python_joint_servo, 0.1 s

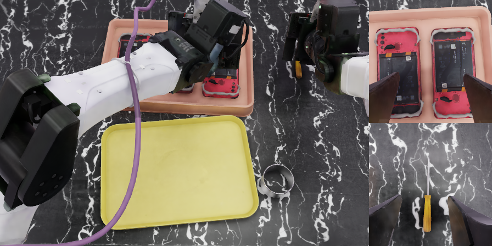R joints 6 111 64 12 8 6, 506 -272 62, 83 -5 -56, -6 -100 0, 62. L joints -44 129 104 -17 -29 -25, 471 -46 92, 81 -9 -59, -10 -99 1, 90. Camera -6 -7 710, 44 0 -90, 1 -100 0
right.servo_j([0.101, 1.929, 1.122, 0.208, 0.134, 0.098])
right.gripper.move(0.062)
left.servo_j([-0.765, 2.251, 1.816, -0.303, -0.515, -0.436])
left.gripper.move(0.090)

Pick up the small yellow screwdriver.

left.servo_j([-0.786, 2.358, 1.995, -0.409, -0.556, -0.469])
